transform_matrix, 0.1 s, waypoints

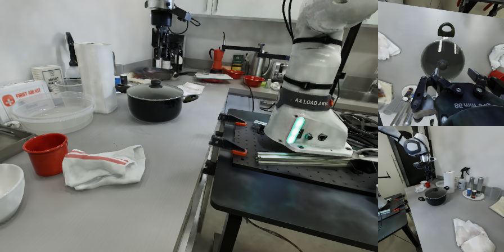R 480 -171 248, 0 1 -100, -9 100 1, 89. Camera 181 562 352, 19 -87 -45, -96 -25 7
matrix: -0.996 -0.086 -0.002 0.480 -0.086 0.996 0.013 -0.171 0.001 0.013 -1.000 0.248; gripper: 0.089

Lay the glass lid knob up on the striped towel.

matrix: -0.995 -0.097 -0.001 0.513 -0.097 0.995 0.001 -0.190 0.000 0.001 -1.000 0.215
